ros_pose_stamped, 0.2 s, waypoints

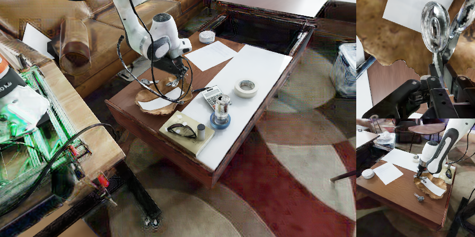R 613 51 80, 19 7 -98, -25 97 2, 16. Camera 153 -603 725, 33 53 -78, 77 -63 -11
pose: {position: {x: 0.6134, y: 0.0509, z: 0.0800}, orientation: {x: -0.126, y: 0.987, z: 0.025, w: 0.099}}
gripper: {position: 0.0156}

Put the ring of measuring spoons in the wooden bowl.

pose: {position: {x: 0.5262, y: 0.0498, z: 0.0948}, orientation: {x: 0.032, y: 0.995, z: -0.003, w: 0.096}}
gripper: {position: 0.0003}
